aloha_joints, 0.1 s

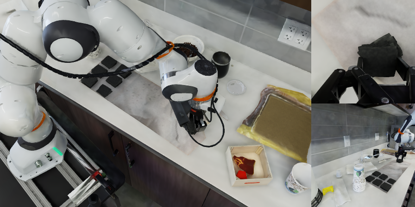R joints -28 26 -7 -121 6 148 -13, 475 -334 30, 1 0 -100, 45 89 0, 55. Camera -50 -661 1043, 39 41 -82, 72 -69 0
[-0.489, 0.461, -0.126, -2.110, 0.100, 2.578, -0.225, 0.65]

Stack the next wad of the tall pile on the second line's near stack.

[-0.479, 0.453, -0.135, -2.110, 0.088, 2.569, -0.210, 0.17]
